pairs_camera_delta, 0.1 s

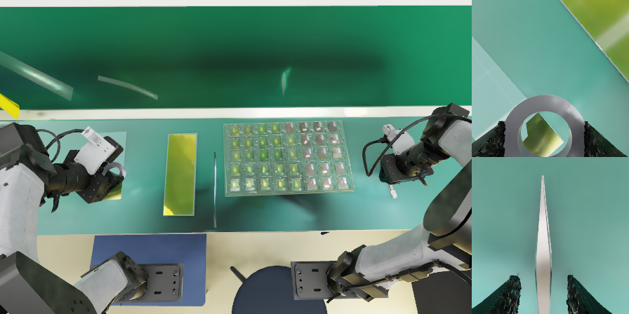R 395 50 745, -1 37 93, 98 -16 8, 34. L -285 38 661, 30 -2 95, 78 58 -23, 51. Camera 722, 1 -36 -93

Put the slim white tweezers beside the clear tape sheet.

R: position x=-2 y=+4 z=+3 rotation rx=-0.1 ry=-0.7 rz=+0.1 grip=+1 | L: position x=+39 y=-1 z=+9 rotation rx=-0.5 ry=-0.7 rz=-0.3 grip=-10
